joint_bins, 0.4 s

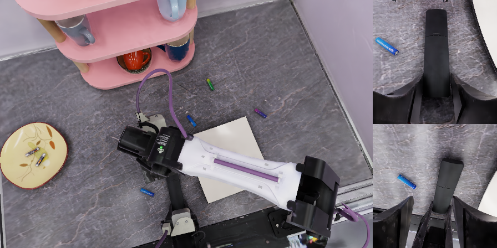R joints 54 120 101 -60 0 50, 224 57 78, 11 16 -98, 9 -99 -15, 56. L joints -95 104 44 -34 -69 -96, 123 41 20, 93 -5 -37, -4 -100 2, 38. Camera 155 13 746, 27 -8 -96, -26 -97 1

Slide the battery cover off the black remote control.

130 133 133 122 134 136 167 128 128 128 128 128 128 0
